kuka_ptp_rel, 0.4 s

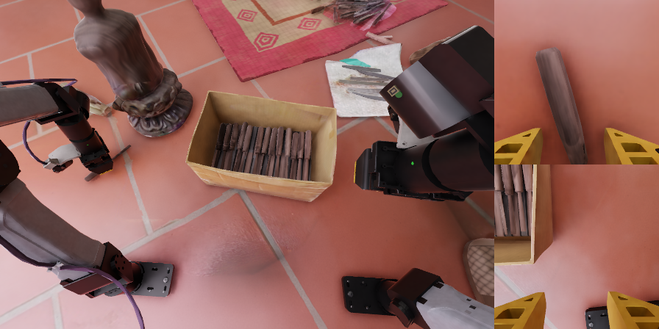R joints 36 72 81 -88 12 41, 194 -199 241, 29 -4 -96, -11 -99 1, 38. L joints 25 116 77 -56 -15 -107, 294 484 17, -19 20 -96, 74 67 -1, 41. Camera 57 1 559, 42 6 -90, 6 -100 -4

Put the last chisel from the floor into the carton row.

R: GRIP(39.4)
L: PTP_REL {A1 0.04, A2 0.04, A3 0.11, A4 0.12, A5 -0.02, A6 0.01}
L: GRIP(0.0)
